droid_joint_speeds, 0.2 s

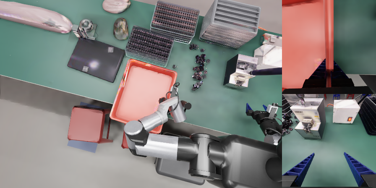R joints 25 -12 8 -135 -13 50 -94, 331 -216 85, 78 13 -61, 15 -99 -1, 103. L joints 10 74 -24 -135 33 69 40, 216 341 45, 26 8 -96, -6 -99 -10, 12. Camera 59 473 1166, 15 4 -99, 24 -97 0

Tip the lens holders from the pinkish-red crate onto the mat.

[0.00, 0.00, 0.00, 0.00, 0.00, 0.00, 0.00, 0.00, 0.04, -0.15, 0.03, 0.08, -0.10, 0.00, 0.16, 1.00]
